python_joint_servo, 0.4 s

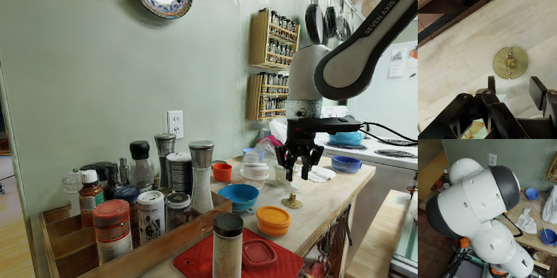R joints -22 -20 61 -160 32 146 41, 307 202 85, 0 0 -100, 52 85 0, 44. Camera 63 758 303, 74 -65 -19, -66 -75 1
arm.servo_j([-0.381, -0.348, 1.071, -2.793, 0.561, 2.555, 0.718])
arm.gripper.move(0.044)

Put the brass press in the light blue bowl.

arm.servo_j([-0.406, -0.345, 1.100, -2.771, 0.555, 2.544, 0.759])
